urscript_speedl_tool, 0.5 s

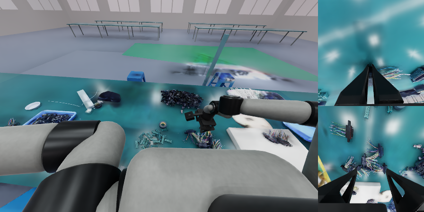R 250 458 276, 0 100 -1, 0 1 100, 75. L -387 633 214, -1 98 20, -92 -9 39, 7. Base. Camera 650, 1 73 69, 100 -1 0

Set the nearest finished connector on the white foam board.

speedl(in_tool([0.028, -0.018, 0.008, 0.09, -0.10, -0.83]), a=5) # right
rq_move(153) # right
speedl(in_tool([-0.043, -0.022, -0.108, 0.01, -0.01, 0.05]), a=5) # left
rq_move(255) # left
set_base([0.000, 0.000, 0.000])
